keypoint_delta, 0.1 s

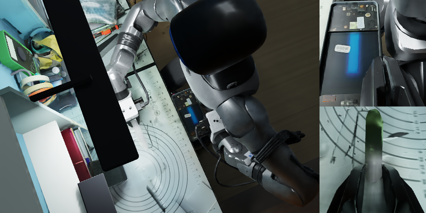R -78 868 133, 31 69 -65, -90 0 -43, 18. L 142 870 154, -32 63 71, 92 3 39, 2. Camera 879, 0 98 21, 100 0 0

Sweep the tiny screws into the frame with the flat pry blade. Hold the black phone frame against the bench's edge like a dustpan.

R501505501483500491516500507 L498505498499501497507502500
